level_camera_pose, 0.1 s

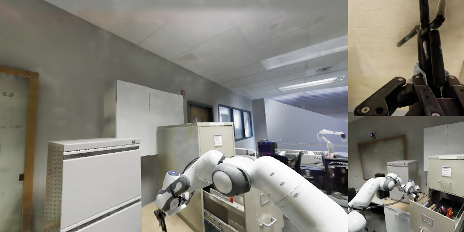R -99 566 950, -25 91 32, -78 1 -63, 24. Camera 729, 0 -10 100, 100 3 0
R475642488475591532422501437024

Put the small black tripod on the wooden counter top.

R473643489475591533421501439000
